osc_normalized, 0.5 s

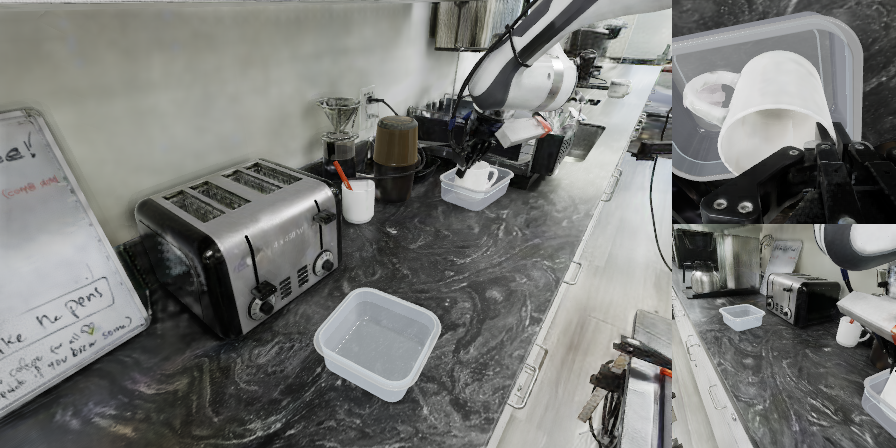R 602 -320 88, 28 -9 -96, 33 94 1, 7. Camera 321 519 447, 55 -66 -52, -78 -63 -3

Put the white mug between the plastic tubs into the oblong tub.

[-0.008, 0.004, -0.046, 0.000, 0.000, 0.000, 1.00]
